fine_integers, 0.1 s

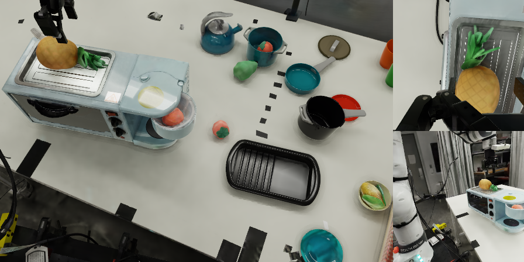R 593 86 322, 0 0 -100, -100 -9 0, 73. Camera 96 -322 874, 47 10 -88, 20 -98 0
59296,8585,32152,-23162,21158,-22,7338

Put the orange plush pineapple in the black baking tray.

59325,8155,31764,-22399,21978,-13,7310
